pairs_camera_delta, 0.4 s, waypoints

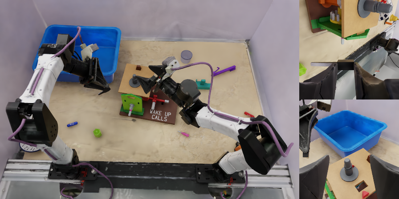R -17 -106 830, -72 -67 17, 67 -60 43, 67. L -184 -57 868, 69 23 69, 72 -24 -65, 27. Camera 963, 2 -47 -88

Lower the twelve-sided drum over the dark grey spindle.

R: position x=+84 y=+44 z=+33 rotation rx=-11.0 ry=+23.0 rz=-0.7 grip=-1 | L: position x=+8 y=-27 z=-13 rotation rx=+9.9 ry=-5.0 rz=+4.3 grip=-13
